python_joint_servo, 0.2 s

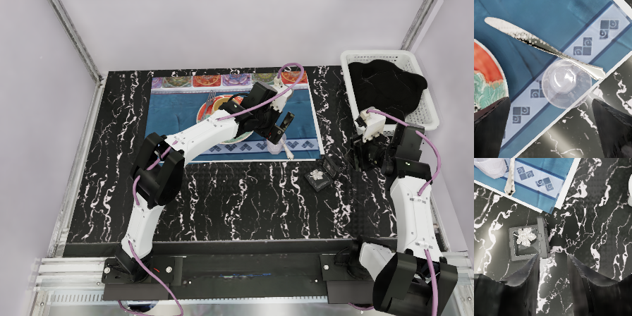R joints -16 57 43 -31 -32 -27, 278 -303 172, 73 35 -59, 43 -90 -1, 26. L joints -44 123 103 -26 -1 -1, 405 -80 128, 52 -47 -71, -67 -74 0, 83. Camera -196 4 982, 50 2 -87, -1 -100 -3
right.servo_j([-0.276, 0.998, 0.753, -0.534, -0.566, -0.469])
right.gripper.move(0.026)
left.servo_j([-0.759, 2.152, 1.803, -0.451, -0.012, -0.020])
left.gripper.move(0.083)

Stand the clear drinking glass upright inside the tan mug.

left.servo_j([-0.781, 2.148, 1.759, -0.374, 0.002, -0.007])
left.gripper.move(0.084)
